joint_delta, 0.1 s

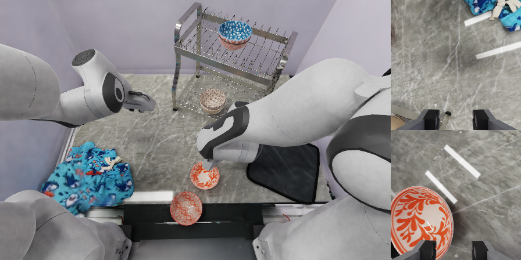R joints 30 4 5 -160 38 156 -1, 284 -100 96, -20 18 -96, 68 -68 -27, 33. L joints -32 -7 22 -152 -24 153 -108, 439 217 213, 12 -25 -96, 29 93 -21, 31. Camera -36 6 856, 51 -2 -86, 0 -100 2

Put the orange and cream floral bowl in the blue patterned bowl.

R504505504509504500501499 L499507498504501502492501
